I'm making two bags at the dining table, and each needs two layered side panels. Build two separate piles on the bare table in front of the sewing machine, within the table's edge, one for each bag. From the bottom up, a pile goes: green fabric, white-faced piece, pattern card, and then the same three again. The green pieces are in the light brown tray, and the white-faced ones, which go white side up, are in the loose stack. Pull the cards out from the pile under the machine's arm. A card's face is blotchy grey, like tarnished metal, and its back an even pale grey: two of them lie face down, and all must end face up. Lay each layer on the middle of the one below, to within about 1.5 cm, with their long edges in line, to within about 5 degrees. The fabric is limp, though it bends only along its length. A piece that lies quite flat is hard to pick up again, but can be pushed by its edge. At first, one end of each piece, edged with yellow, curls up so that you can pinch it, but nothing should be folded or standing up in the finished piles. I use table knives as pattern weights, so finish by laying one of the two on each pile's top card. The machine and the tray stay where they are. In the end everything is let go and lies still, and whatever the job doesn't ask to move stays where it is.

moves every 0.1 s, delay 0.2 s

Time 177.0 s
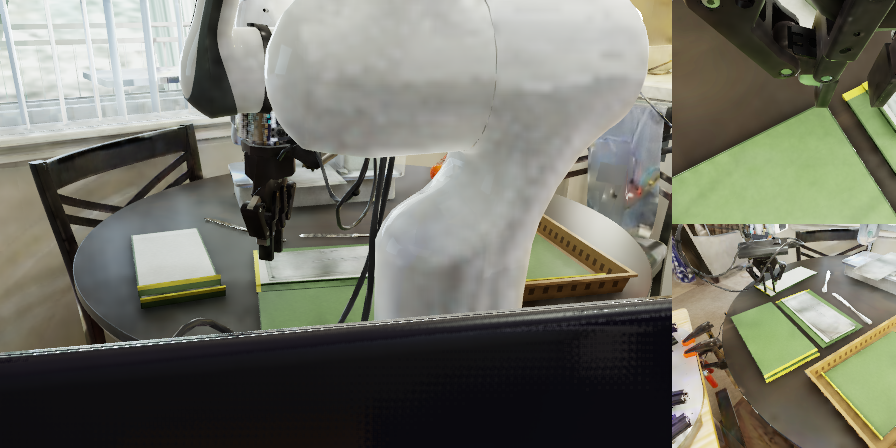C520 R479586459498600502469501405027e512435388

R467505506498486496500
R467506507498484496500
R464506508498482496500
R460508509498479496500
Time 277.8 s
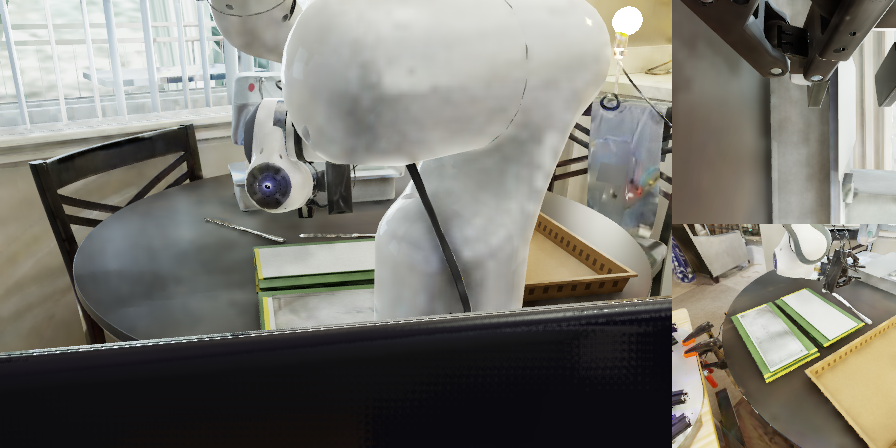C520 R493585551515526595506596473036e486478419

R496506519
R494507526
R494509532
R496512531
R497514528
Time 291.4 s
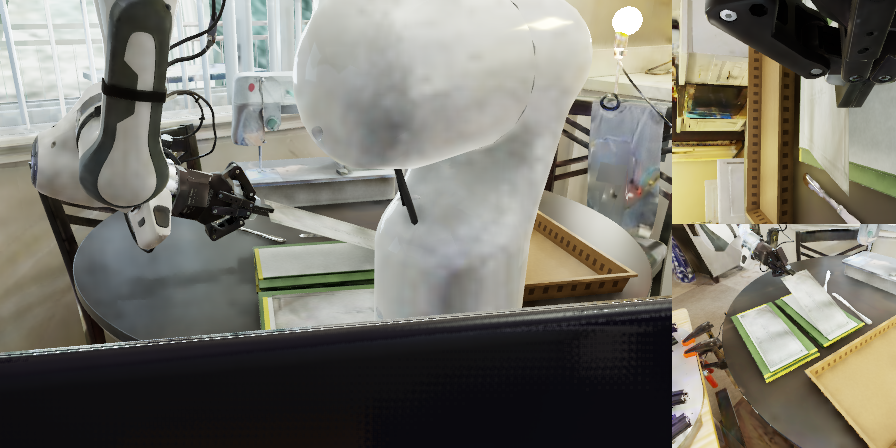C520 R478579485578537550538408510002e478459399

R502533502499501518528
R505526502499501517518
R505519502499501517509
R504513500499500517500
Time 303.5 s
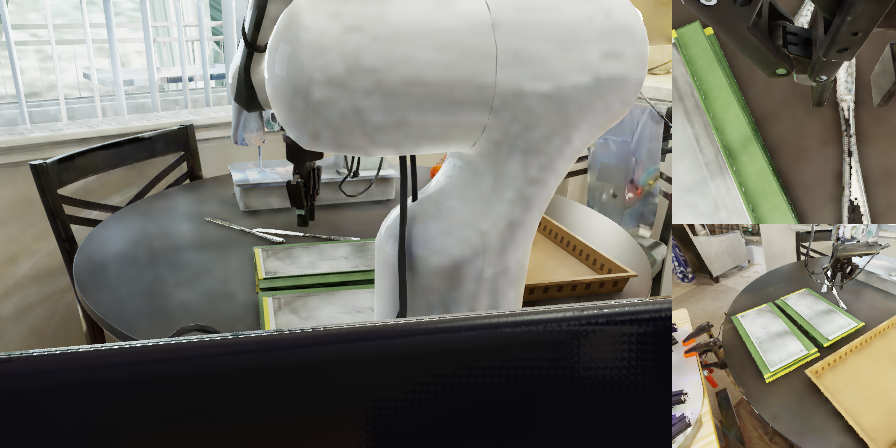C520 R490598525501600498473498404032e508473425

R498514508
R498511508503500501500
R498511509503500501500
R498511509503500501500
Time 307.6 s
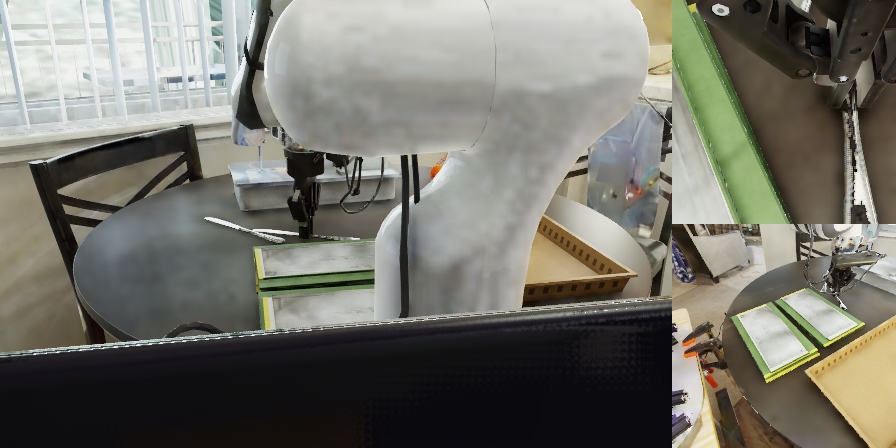C520 R490605526500600500473499404012e509477427

hold
R501494501
R502490502
R502473502
R503457501
R509447487499496499490
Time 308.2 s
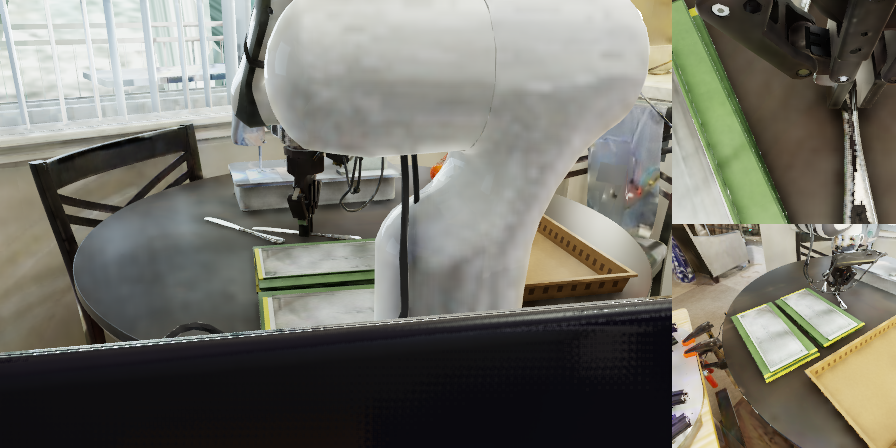C520 R490603526500600500473500404012e509475426

R515442472498492499490
R521459457497488499490
R526476447497486498490
R527492443497484498490
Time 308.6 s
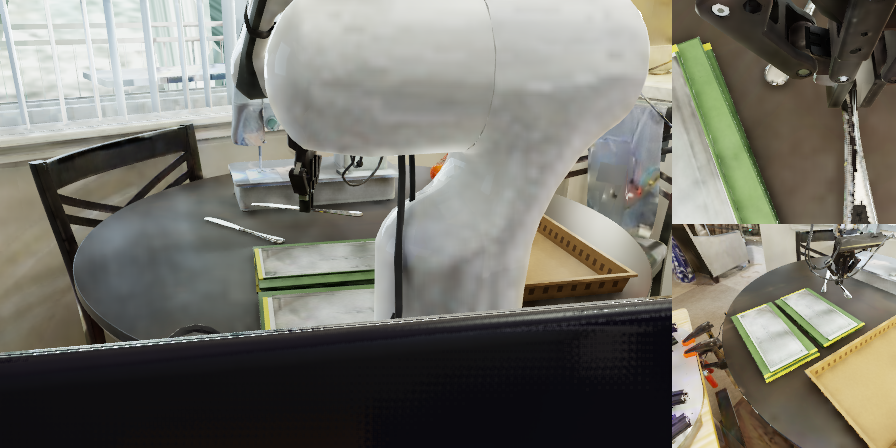C520 R491590526499600503477502403012e510467422

R520500458498488498490
R520502461500487498490
R520501462501486499490
R523500459501484499490
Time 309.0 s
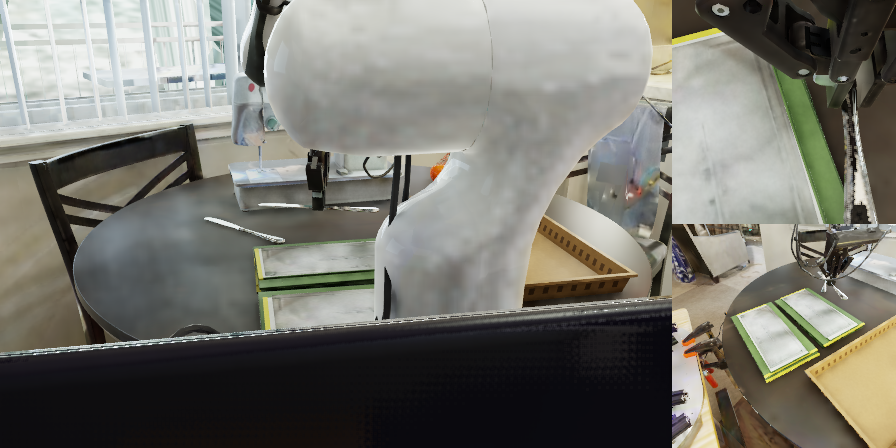C520 R497587512499600499490499400012e514456415

R519498468501488499490
R519500469501488498490
R518503472501488498490
R517506472501487498490
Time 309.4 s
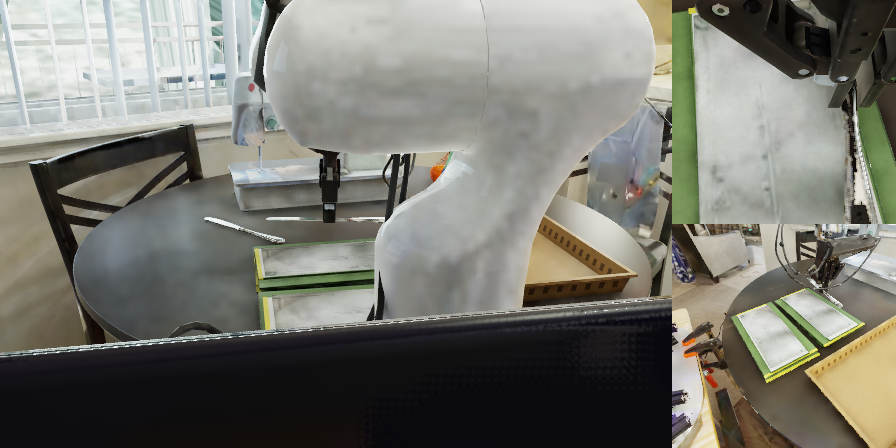C520 R502588501499600499503499400012e516450410

R514505479501490499490
R511508487501493499490
R508510495501495499490
R506511500501497499490
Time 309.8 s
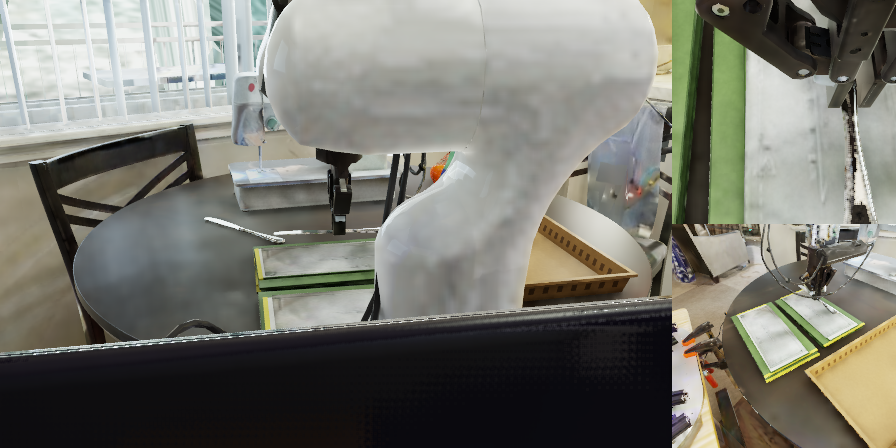C520 R506591492499600499513499401012e518447407

R504512503501497499490
R504512506
R503512507
R503510509
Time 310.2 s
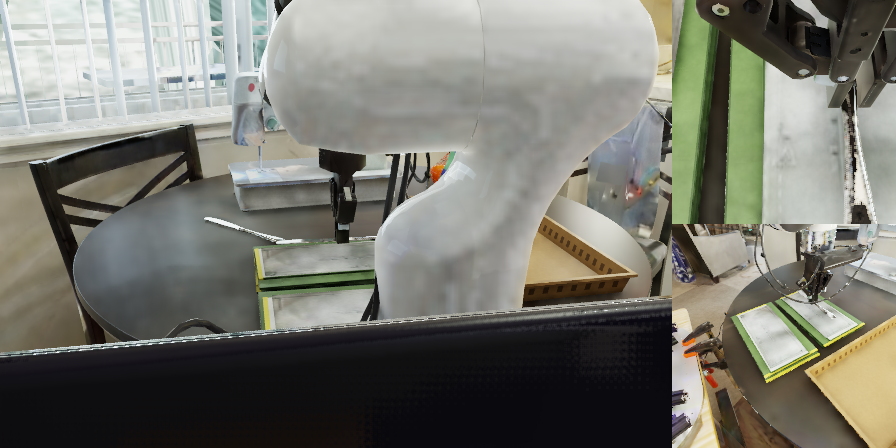C520 R507593489499600499516499401012e518447407

R503508510
R503506510
R503506510
R503505510
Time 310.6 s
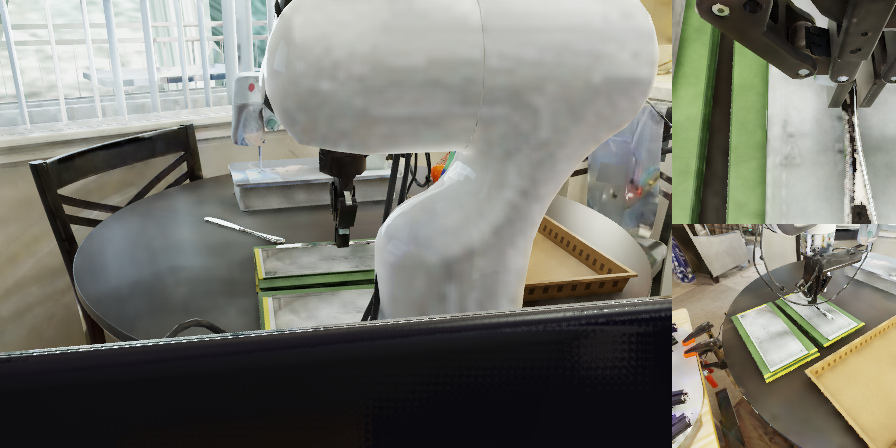C520 R507594489499600499516499401012e518447407

R502505510
R501507509
R500509508
R499510505
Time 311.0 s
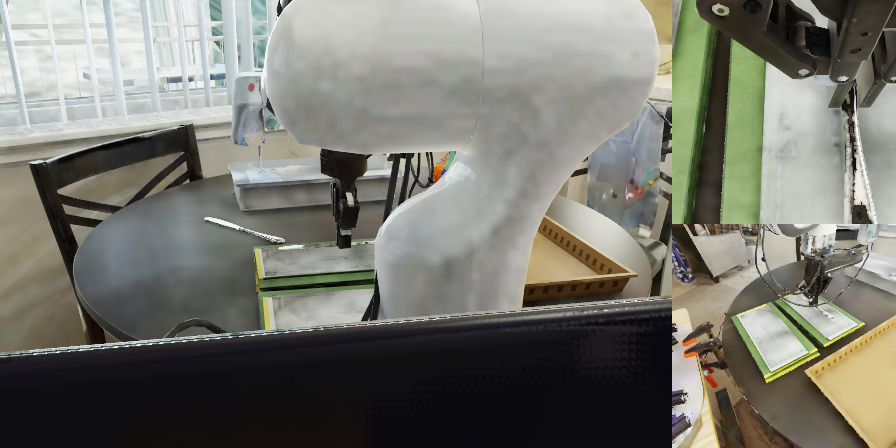C520 R508595490500600500518500402012e519448408

R499508503500501500522
R499504502500501500522
R499501502500501500521
R499499502500501500512
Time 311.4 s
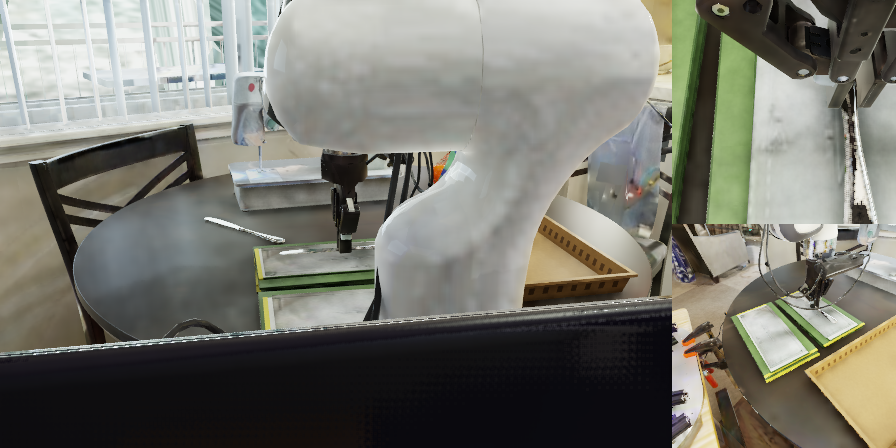C520 R508598491500600500518500402017e519450410

hold
hold
hold
hold
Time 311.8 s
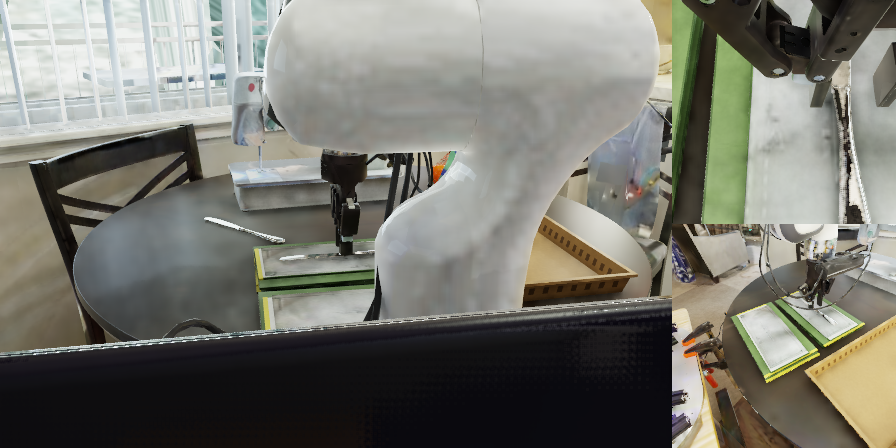C520 R508598491500600500518500402034e519450411

hold
hold
hold
hold
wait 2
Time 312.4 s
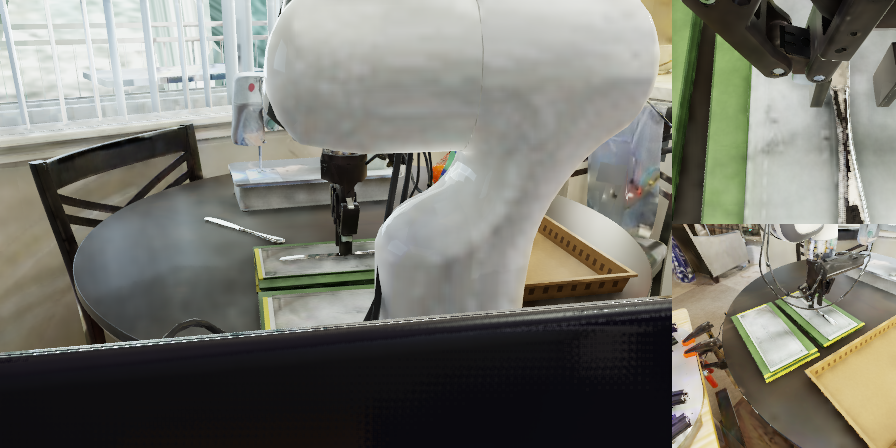C520 R508598491500600500517500401034e519450411

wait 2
R500496499
R500492499
R500482499
R501473498
R494465502499507500500
R488460506499514500500
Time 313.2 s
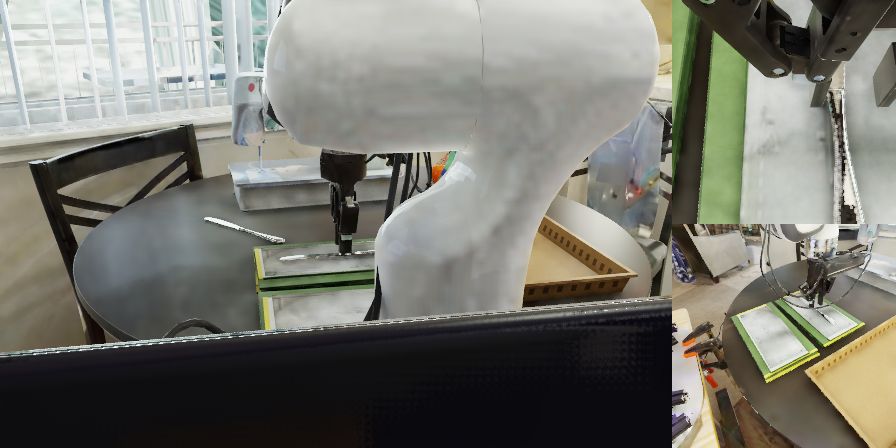C520 R508597492500600500517500401034e519450410

R477464514500518500500
R468471519500518500500
R463479523499517500500
R472487517499513500500
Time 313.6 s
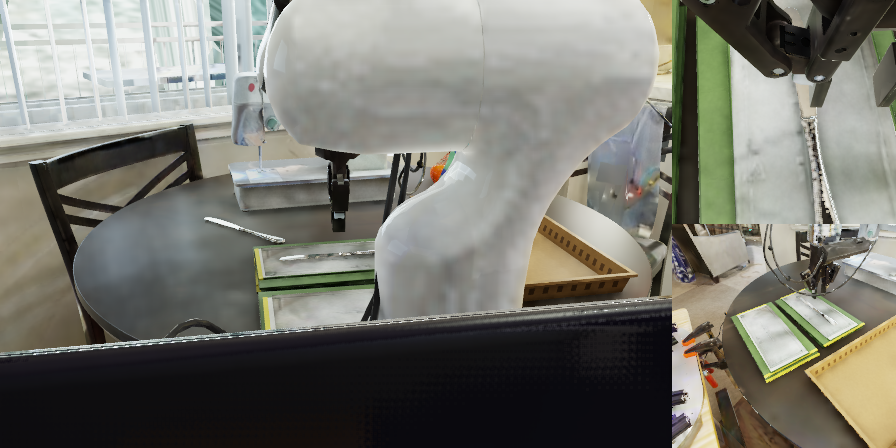C520 R504588496500600501504501400034e518447408

R473493521499512500500
R473498525498512500500
R468500530498513500500
R473501526499511500500
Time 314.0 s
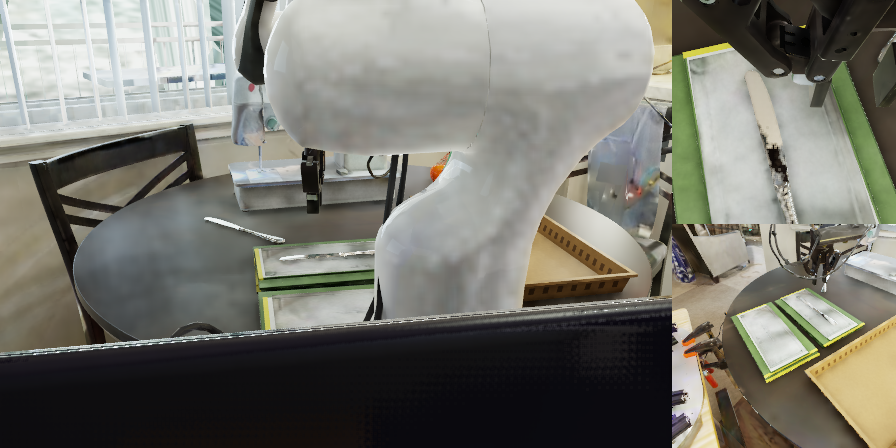C520 R494583502500600501491501400034e514448408

R470503527499510500500
R468504528499511500500
R465503532499512500500
R470503527499510500500
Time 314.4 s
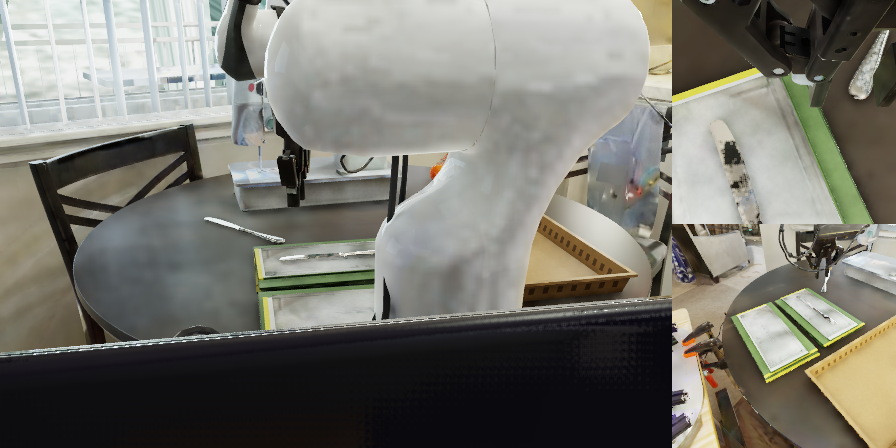C520 R486582510500600501480501402034e510453412

R469505528499510500500
R468506530499511500500
R464507533499513500500
R469506528499510500500
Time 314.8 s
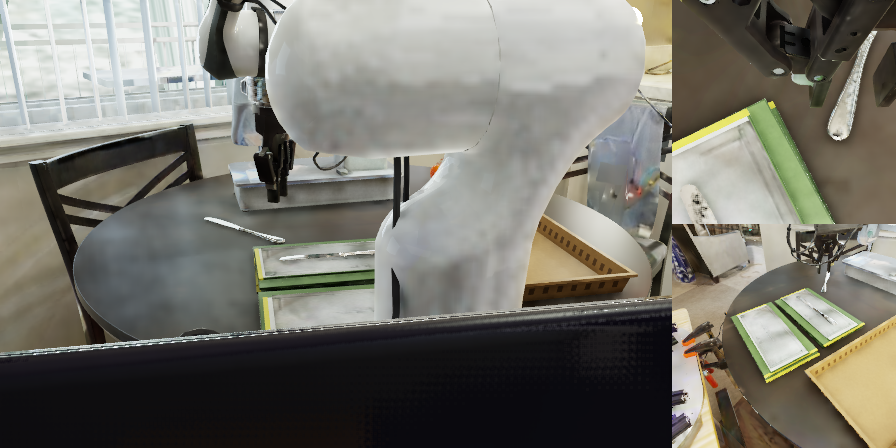C520 R477583517500600501469501405034e506460417

R468509529499511500500
R469510528499512500500
R470510527499513500500
R472510525500511500500
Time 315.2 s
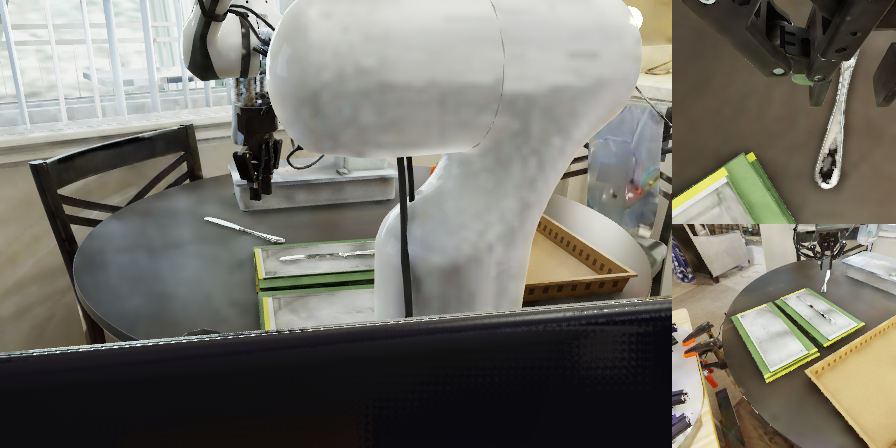C520 R468585525500600500458500409034e502469421

R478508519500508500500
R483509514500507500500
R487510510499506500500
R489510508499506500500
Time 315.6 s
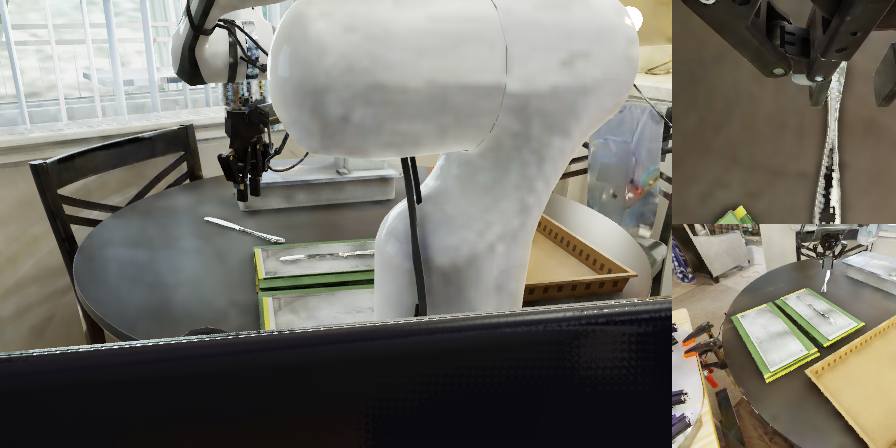C520 R462588531500600500448500414034e499478425

R490510506500505500500
R490509505500504500500
R490508504500504500500
R489507504500504500500
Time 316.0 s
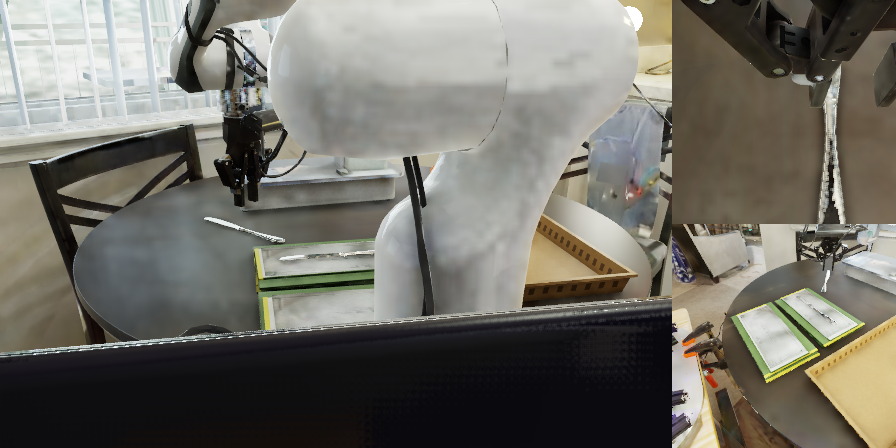C520 R461591533500600500443500418034e498484426

R490506503500503500500
R491504502
R493501501
R494499500
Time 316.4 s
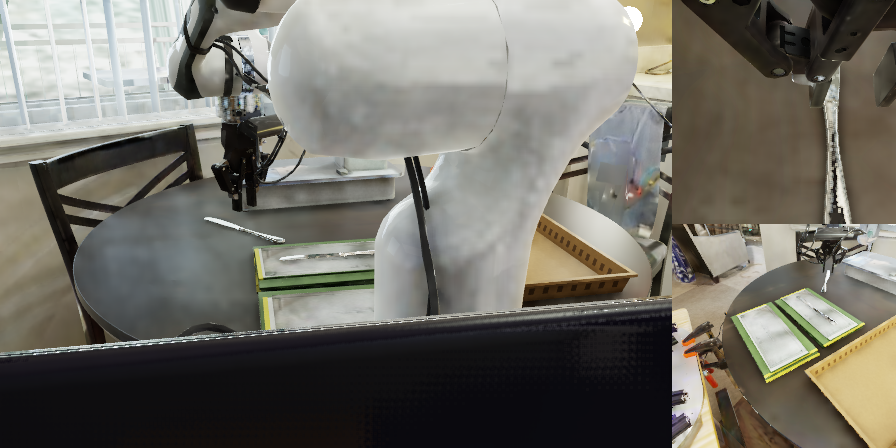C520 R460594534500600500439500421034e497487427

R494498499
R494498498
R494498498
R495498498
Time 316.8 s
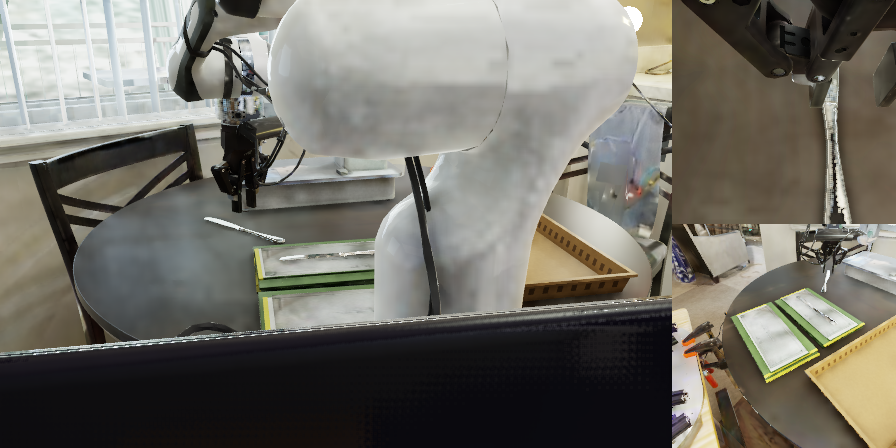C520 R459594535500600500439500421034e497488427

R496499499
hold
hold
R502501501
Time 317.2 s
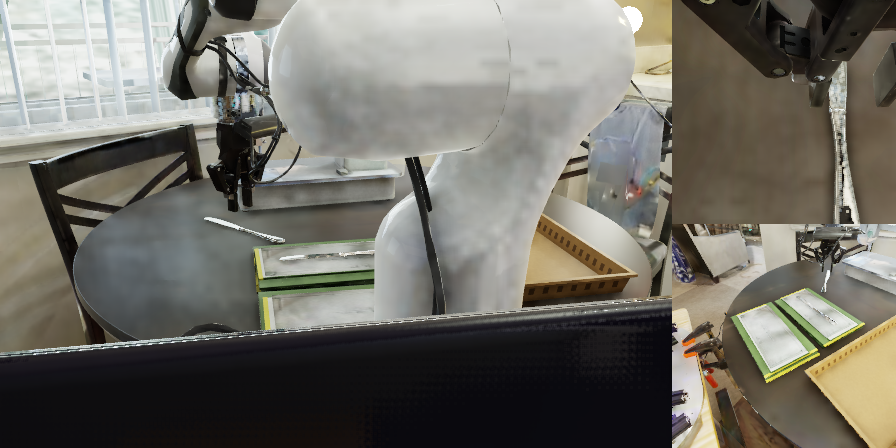C520 R457593534500600500439500421034e495488427

R502501501
hold
hold
hold
